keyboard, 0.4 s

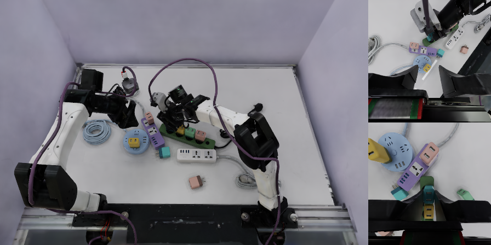R -68 866 524, -59 77 24, 37 0 93, 27. L -194 733 471, 65 69 33, 60 -19 -78, 63. Camera 934, -1 85 52, 100 1 0

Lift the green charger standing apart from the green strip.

R> a5 r12 w5 i2 j1 z26
